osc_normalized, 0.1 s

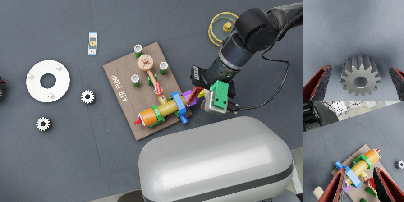R 274 -70 245, -37 52 -77, 48 82 32, 29. L 489 489 20, 1 1 -100, 69 -72 0, 67. Camera 166 75 1037, 17 -5 -98, -26 -96 0

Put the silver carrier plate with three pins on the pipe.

[0.000, 0.000, 0.000, 0.000, 0.000, 0.000, 0.35, -0.003, -0.007, 0.068, -0.002, 0.005, 0.000, -0.48]
